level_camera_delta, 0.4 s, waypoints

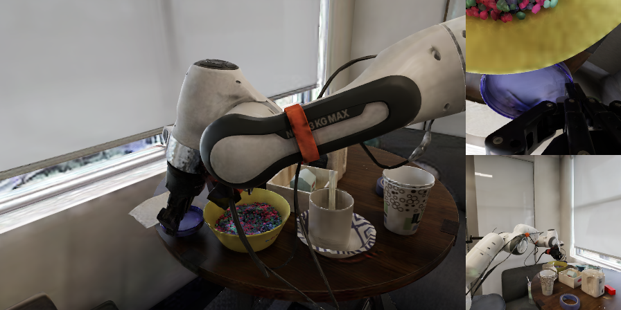R -149 361 500, -35 93 12, -30 0 -95, 4. Camera 401, -3 38 92, 100 7 0

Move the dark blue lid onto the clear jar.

R512416518502511507496
